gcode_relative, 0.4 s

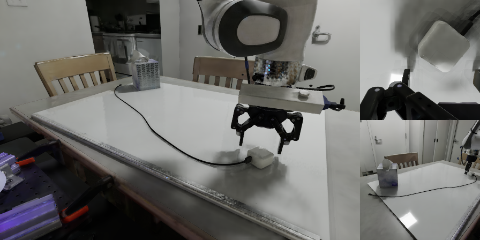R 483 -338 21, 0 1 -100, -23 97 1, 84. Camera 35 -431 302, 72 54 -44, 60 -80 -1

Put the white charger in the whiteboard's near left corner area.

G91 G1 X-14.5 Y-5.0 Z-0.2 A-0.1 B0.1 C-14.1 S84.0
